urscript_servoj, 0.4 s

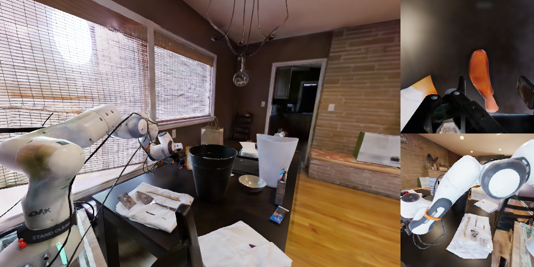R joints 29 69 -6 -65 -21 163 39, 785 369 19, 53 7 -85, -14 99 0, 66. Camera 8 -625 549, 69 69 -20, 71 -70 3
servoj([0.5089, 1.2036, -0.0976, -1.1361, -0.3591, 2.8493, 0.6767])
rq_move(64)

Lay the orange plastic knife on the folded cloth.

servoj([0.5065, 1.2655, -0.1008, -1.0535, -0.3577, 2.8404, 0.6707])
rq_move(77)
